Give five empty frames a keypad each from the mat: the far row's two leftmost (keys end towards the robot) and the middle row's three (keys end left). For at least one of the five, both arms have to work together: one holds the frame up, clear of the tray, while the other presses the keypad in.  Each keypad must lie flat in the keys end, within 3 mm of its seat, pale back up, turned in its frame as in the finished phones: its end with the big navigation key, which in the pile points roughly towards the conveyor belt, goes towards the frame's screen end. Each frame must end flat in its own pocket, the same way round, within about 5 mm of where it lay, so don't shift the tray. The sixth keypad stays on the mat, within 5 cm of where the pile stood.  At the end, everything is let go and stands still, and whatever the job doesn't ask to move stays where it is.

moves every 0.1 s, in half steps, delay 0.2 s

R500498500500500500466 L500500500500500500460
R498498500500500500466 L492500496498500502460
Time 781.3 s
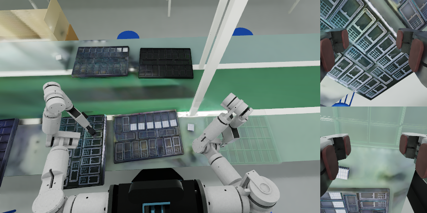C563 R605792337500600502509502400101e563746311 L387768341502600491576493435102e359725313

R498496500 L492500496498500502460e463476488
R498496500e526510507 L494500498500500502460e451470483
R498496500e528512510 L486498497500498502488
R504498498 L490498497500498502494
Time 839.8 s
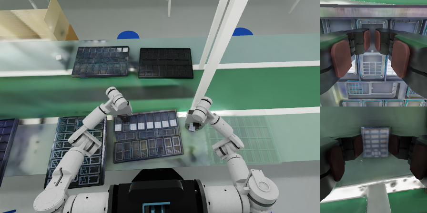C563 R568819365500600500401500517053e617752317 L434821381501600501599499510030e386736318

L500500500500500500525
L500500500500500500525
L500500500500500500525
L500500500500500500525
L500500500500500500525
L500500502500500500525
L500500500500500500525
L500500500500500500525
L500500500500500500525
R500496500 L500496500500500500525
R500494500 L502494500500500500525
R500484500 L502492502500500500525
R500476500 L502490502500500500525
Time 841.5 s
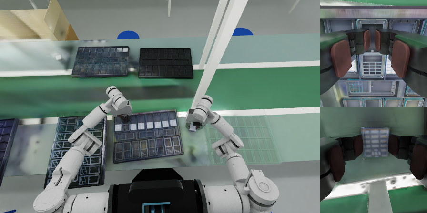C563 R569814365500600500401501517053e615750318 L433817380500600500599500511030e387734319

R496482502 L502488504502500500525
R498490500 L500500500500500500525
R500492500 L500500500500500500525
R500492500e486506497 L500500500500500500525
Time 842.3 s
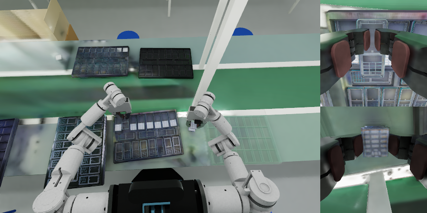C563 R568806365500600500401500517053e610749320 L434809382500600502599500510030e387730320

R500496500 L500500500500500500525e510508499
R500494500 L502500498500500500525
R500494500e484506497 L500500500500500500525
R498496500e482508497 L500500502500500500525
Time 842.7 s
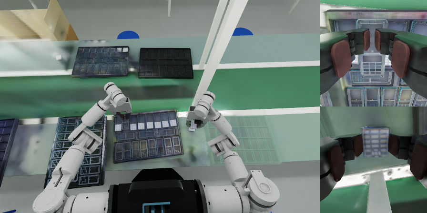C563 R568806365500600500401500517053e609749320 L434809382500600502599500510030e388731320

R496496500 L500500500500500500525
R500496500 L500500500500500500525
R500496500 L498500500500500500525
R500494500 L500500500500500500525
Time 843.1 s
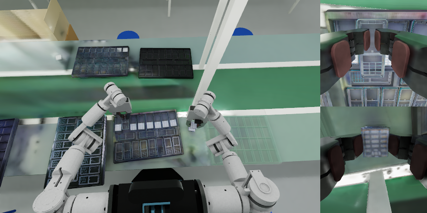C563 R568805365500600500401500517053e607749320 L434809382500600501599500510030e388731320

R498494500e486504497 L500500500500500500525
R500496500e484506497 L500500500500500500525
L500500500500500500525
L500500500500500500525
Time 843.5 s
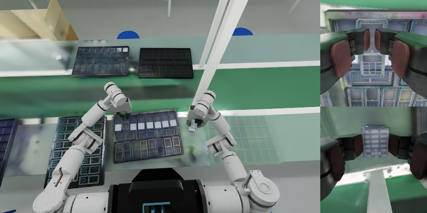C563 R568803365500600500401500517053e606749320 L434809382500600501599500510030e388731320

L500500500500500500525
L500500500500500500525
L504500498500498500525e504500500
L520502495498492500525e512500501
L539504490498484498525e524502501
L557506485498478498525e532506500
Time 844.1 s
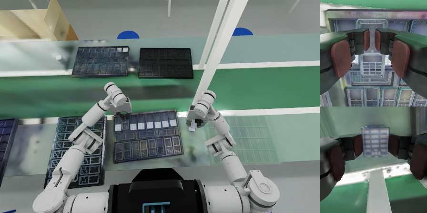C563 R568803365500600500401500517053e605749320 L436809381500600501599500513030e390731320

L571506480498474498525e542504500
L584504475498470498525e548504501
L588504469496466498525e554504499
L592502467496466498525e558502497
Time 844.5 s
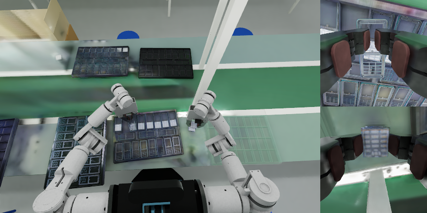C563 R568803365500600500401500517053e605749320 L450810377502600499594498534030e398732320

L596500465498464498525e558502495
L594498463498464498525e556502493
L588498463496466498525e554498493
L580496464496470498525e552496493
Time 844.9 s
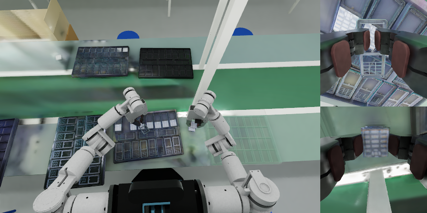C563 R568803365500600500401500517053e605749320 L470810369504600498580498560030e410732320

L570494466498474500525e546498493
L558494471498478500525e538498492
L543494480498484498525e526498493
L527498487500490500525e514498497
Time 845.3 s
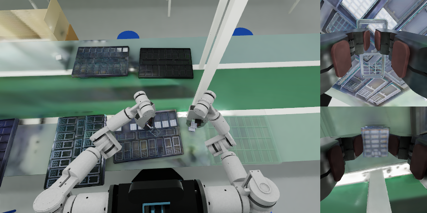C563 R568803365500600500401500517053e605749320 L485809362506600496565499576030e419732318

L510500495500496500525e506500498
L502500500500500500525
L500500500500500500525
L500500500500500500525
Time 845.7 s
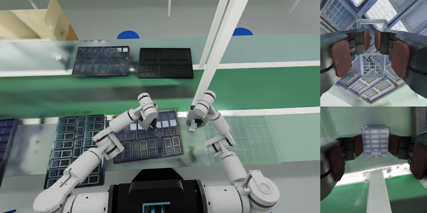C563 R568803365500600500401500517053e605749320 L489809361506600496562499579030e422731318

L500500500500500500525
R480498503502492502500e494498502 L500500500500500500525
R432496504506470504500e478492505 L500500500500500500525
R374494501512444505500e458484508 L500500500500500500525
R330490488516424505500e443478509 L500500500500500500525
R307490469516416505500e433472508 L500500500500500500525
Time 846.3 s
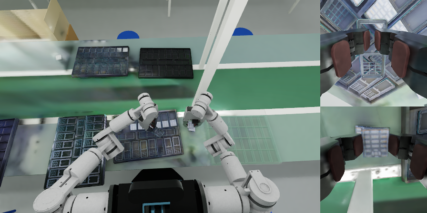C563 R554803365497600504400497494053e600748321 L489809361506600496562499579030e422731318

R309492449516416505500e432472506 L500500500500500500525
R333496439514422503500e438474503 L500500500500500500525
R371500441510438501500e450478501 L500500500500500500525
R424500460506462500500e470486500 L500500500500500500525
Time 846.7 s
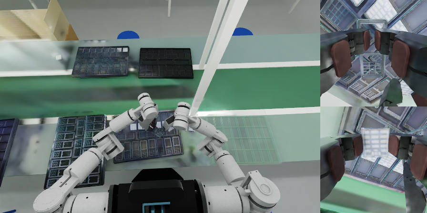C563 R513802356488599510424498435053e588743322 L489809361506600496562499579030e422731318

R473500484502486500500e490496499 L500500500500500500525
R496500498 L500500500500500500525
L500500500500500500525
L500500500500500500525
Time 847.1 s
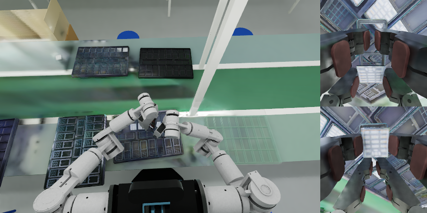C563 R502801350485598510437499422053e582741322 L489809361506600496562499579030e422731318

L500500500500500500525
R500508502e504506498 L500500500500500500525
R502522502500498500500e510514495 L500500500500500500525
R504524502e512514495 L500500500500500500525
R504512502e508508496 L500500500500500500525
R502504500 L500500500500500500525
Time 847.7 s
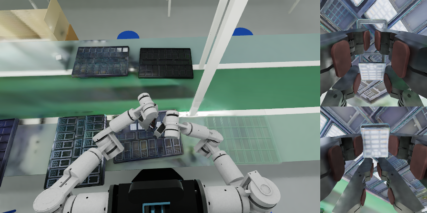C563 R503804351485598510438499422053e583742322 L489809361506600496562499579030e422731318

L500500500500500500525
L500500500500500500525
L500500500500500500525
L500500500500500500525
R498500500 L500500500500500500525
R498500498 L500500500500500500525
L500500500500500500525
L500500500500500500525
L500500500500500500525
L500500500500500500525
R498502498 L500500500500500500525
R498502496 L500500500500500500525
L500500500500500500525
L500500500500500500525
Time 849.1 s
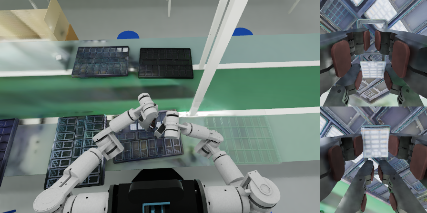C563 R503805350485598510438499422053e583743321 L489809361506600496562499579031e422731318

L500500500500500500525
L500500500500500500525
R498500500500500500512 L500500500500500500525
R498500500500500500512 L500500500500500500525
L500500500500500500525
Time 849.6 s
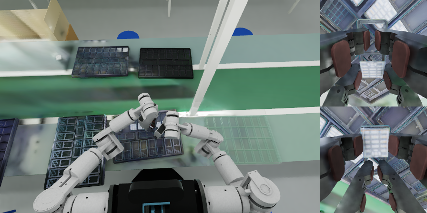C563 R503805350485598510438499422061e583743321 L489809361506600496562499579031e422731318

L500500500500500500525
L500500500500500500525
L500500500500500500525
R500488500 L500500500500500500525
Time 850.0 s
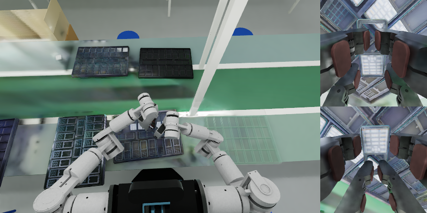C563 R503805350486598511438499422063e583742321 L489809361506600496562499579031e422731318

R500478500 L500500500500500500525
R500486502 L500500500500500500525
L500500500500500500525
L500500500500500500525
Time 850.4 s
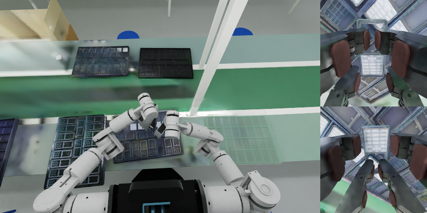C563 R503803351486598511437499422063e583742322 L489809361506600496562499579031e422731318

L500500500500500500525
R498500500500500500477 L500500500500500500525
R498502500500500500477 L500500500500500500525
R498508500500500500482 L500500500500500500525
R496512502500500500482 L500500500500500500525
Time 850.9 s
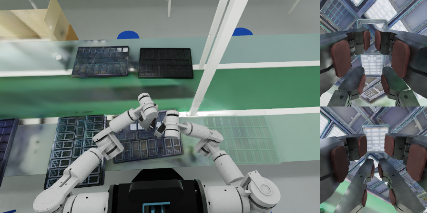C563 R503803351486598511437499422040e583742322 L489809361506600496562499579031e422731318

R498514502 L500500500500500500525
R500514500 L500500500500500500524
R500514500e499516490 L500500500500500500524
R500512500e499516490 L500500500500500500525
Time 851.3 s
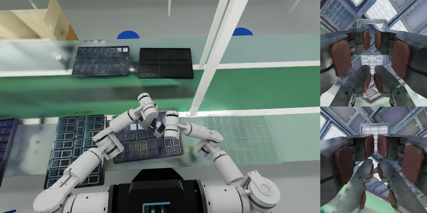C563 R502805351485598511437499422021e583743321 L489809361506600496562499579031e422731318

R498508496 L500500500500500500525
R500504498 L500500500500500500525
R500502500 L500500500500500500525
R498502500 L500500500500500500524
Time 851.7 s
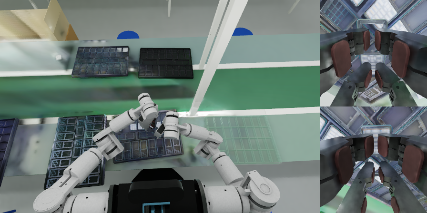C563 R503807351486598511437499422021e583744320 L489809361506600496562499579031e422731318

R498490500500500500510 L500500500500500500524
R500478500500500500510 L500500500500500500525
R504472496502500500521 L500500500500500500524
R510472493500500500519 L500500500500500500524
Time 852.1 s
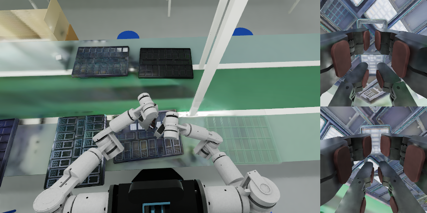C563 R503805351486598511437499422032e583744320 L489809361506600496562499579031e422731318

R513472491500498502523 L500500500500500500524
R513472491500500502518 L500500500500500500524
R506484496500500500505 L500500500500500500524
R500496500 L500500500500500500524
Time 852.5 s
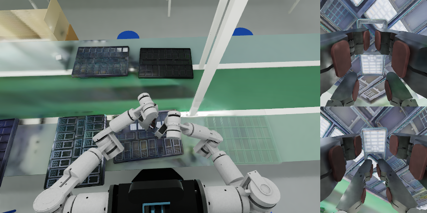C563 R505799348485598510438499422068e582742321 L489809361506600496562499579031e422731318

L500498500500500500524
L500500500500500500524
L500500500500500500524
R514504509498510500500e506504500 L500500500500500500524
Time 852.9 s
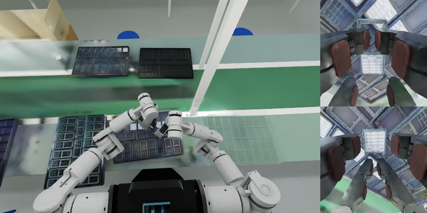C563 R505799348485598511438499422067e584742322 L489809361506600496562499579031e422731318

R554514533494532500500e526514499 L500500500500500500524
R605526556490556499500e550524497 L500500500500500500524
R651538565486574497500e570534494 L500500500500500500524
R679546558484586495500e579534490 L500500500500500500524
R688548545484588493500e581534485 L500500500500500500524
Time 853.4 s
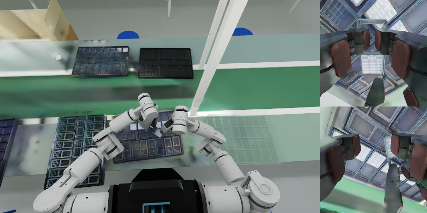C563 R526803358490599509413495452067e592746321 L489809361506600496562499579031e422731318

R679544526484578491500e575528482 L500500500500500500524
R646534510488562493500e561522483 L500500500500500500524
R588520503494538496500e537516488 L500500500500500500524
R532510500498514498500e514506495 L500500500500500500524
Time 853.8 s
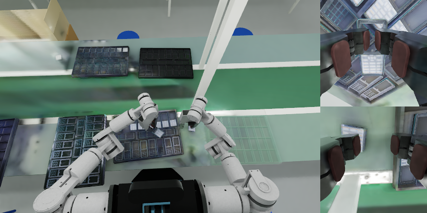C563 R563812365499600502400498510067e606752318 L489809361506600496562499579031e422731318

R506502500 L500500500500500500524
L500500500500500500524
L500500500500500500524
L500500500500500500524
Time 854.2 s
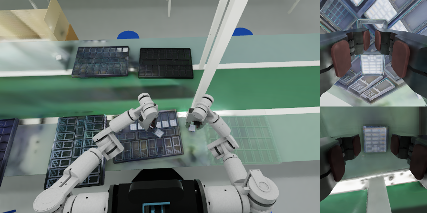C563 R568813365500600501401500516067e610753317 L489809361506600496562499579031e422732318

L496500502500502500524e496502500
L483504509500508500524e488502503
L465506518502516500524e476504505
L447508525502522500524e464506506
L434510530502526500524e456504508
L422510534504530502524e448504507
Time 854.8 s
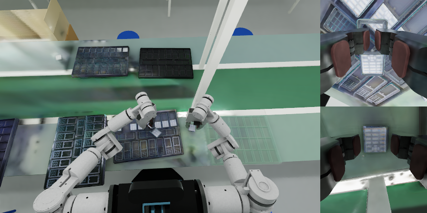C563 R568813365500600501401500516067e610753317 L481811364505600496571499571031e417732318

L414510535504534502524e444502507
L408508537502534502524e440500507
L404506535502534502524e438500505
L404502533504536502524e436500502
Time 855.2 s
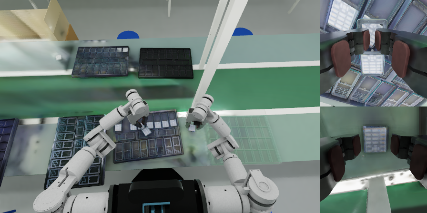C563 R568813365500600501401500516067e610753317 L463813371503600497587499549031e406733320

L406500531504534502524e438500501
L412500527504530502524e444498499
L425498522502528502524e452496497
L437498517502522502524e462496498
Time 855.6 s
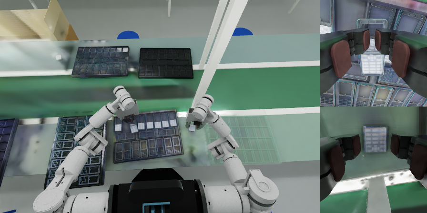C563 R568813365500600501401500516067e610753317 L443814378501600499597499524031e394733320

L453498513502516502524e470498496
L472498506500510500524e482498499
L490500501500502500524e492500500
L498500500500500500524
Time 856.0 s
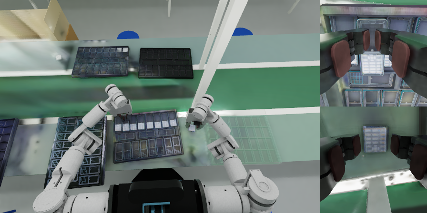C563 R568813365500600501401500516067e610753317 L434813380500600500599500510031e387732320

L500500500500500500524
L500500500500500500524
L500500500500500500524
L500510502500500500524e500504498
L502530504500500500524e502512496
L504534504500500500524e502514496
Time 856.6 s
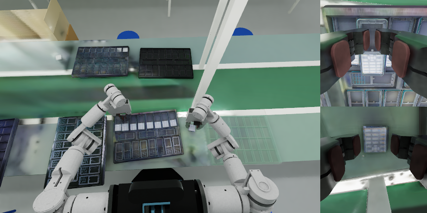C563 R568813365500600501401500516067e610753317 L434813381501600501599499510031e386733319

L502518500500500500524e502508498
L500502500500500500524
L500500500500500500524
L500500500500500500524
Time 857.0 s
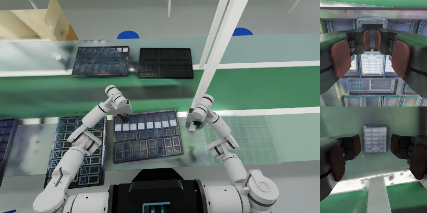C563 R568813365500600501401500516067e610753317 L434817382501600501599499511031e386734319

L500500498500500500524
L500502498500500500524
L500504498500502500524
L498504496500502500524
L500504496500500500524
L498504496500500500524
L498504498500500500524
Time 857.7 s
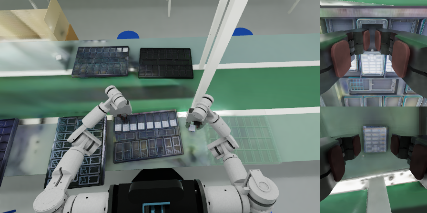C563 R568813365500600501401500516067e610753317 L434818381501600501600499510031e386735319

L500504500500500500524
L500506500500500500524
L500506500500500500524
L500504500500500500524
